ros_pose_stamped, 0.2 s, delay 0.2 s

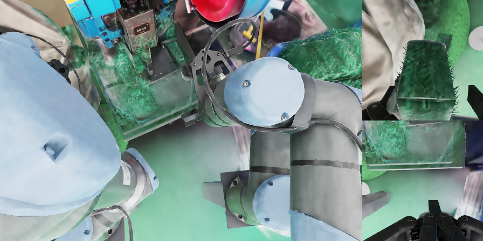R 223 -82 253, 23 8 -97, 33 -94 0, 0. L 341 395 81, -1 35 -94, -90 -41 -15, 88. Camera 67 9 791, 25 -7 -97, -10 -99 5
right_pose: {position: {x: 0.2227, y: -0.0820, z: 0.2528}, orientation: {x: -0.978, y: -0.167, z: -0.120, w: 0.021}}
right_gripper: {position: 0.0002}
left_pose: {position: {x: 0.3411, y: 0.3949, z: 0.0807}, orientation: {x: -0.833, y: 0.524, z: 0.100, w: 0.150}}
left_gripper: {position: 0.0876}

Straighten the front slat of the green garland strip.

right_pose: {position: {x: 0.2786, y: -0.0384, z: 0.2761}, orientation: {x: -0.953, y: -0.168, z: -0.248, w: 0.044}}
right_gripper: {position: 0.0003}
left_pose: {position: {x: 0.3386, y: 0.4009, z: 0.0558}, orientation: {x: -0.809, y: 0.554, z: 0.120, w: 0.158}}
